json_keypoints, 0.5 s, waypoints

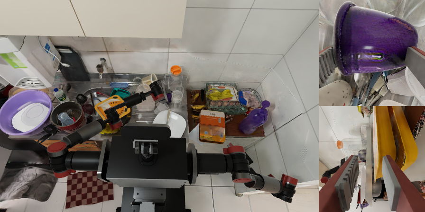R 212 -526 87, 85 52 -1, -1 1 -100, 24. L 543 -76 194, 35 -25 -91, -93 -25 -28, 70. Camera -166 -41 1321, 48 0 -88, 2 -100 1
{"right": {"points": [109.1, -588.4, 87.4, 211.9, -526.1, 108.6, 211.3, -525.8, 64.5]}, "left": {"points": [501.5, -45.9, 302.5, 501.4, -86.8, 181.1, 584.6, -64.3, 206.7]}}

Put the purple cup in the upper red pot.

{"right": {"points": [109.4, -588.5, 87.2, 212.1, -526.2, 108.0, 211.6, -525.9, 64.7]}, "left": {"points": [491.8, -50.0, 293.2, 495.6, -90.0, 173.1, 570.5, -69.3, 195.8]}}
